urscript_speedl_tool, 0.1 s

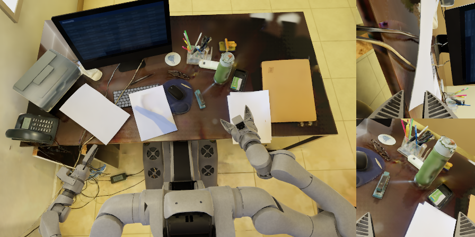R 258 966 353, -7 64 77, 85 -37 38, 119. L -449 1161 230, 28 29 92, 22 -95 24, 27. Camera 1200, 0 95 33, 100 0 0

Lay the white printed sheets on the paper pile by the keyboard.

speedl(in_tool([0.000, 0.000, 0.000, 0.00, 0.00, 0.00]), a=5) # right
rq_move(3) # right
speedl(in_tool([0.002, 0.004, 0.089, 0.00, 0.00, 0.00]), a=5) # left
rq_move(196) # left
